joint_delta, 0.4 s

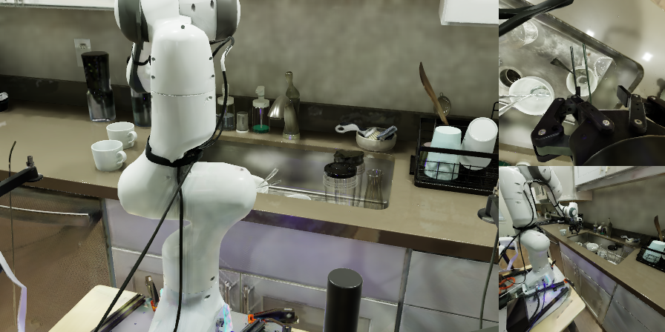R joints 14 1 14 -129 3 135 0, 477 256 51, 3 7 -100, -44 89 5, 69. Camera -741 -364 604, 87 28 -40, 31 -95 0

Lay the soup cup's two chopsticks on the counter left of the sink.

R499583496589449468511494
